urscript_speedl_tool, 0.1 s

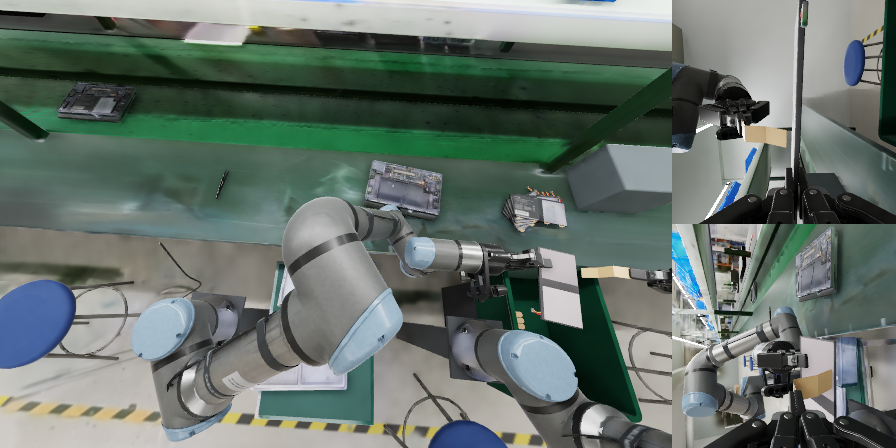R 627 479 74, -91 33 26, 33 94 -7, 1. L 506 549 108, 100 1 -9, -1 100 0, 6. Camera 752, 1 93 35, 100 -1 0

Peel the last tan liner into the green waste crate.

speedl(in_tool([-0.003, 0.004, -0.002, 0.00, 0.00, 0.00]), a=5) # right
rq_move(254) # right
speedl(in_tool([0.003, 0.000, 0.001, 0.00, 0.00, 0.00]), a=5) # left
rq_move(255) # left
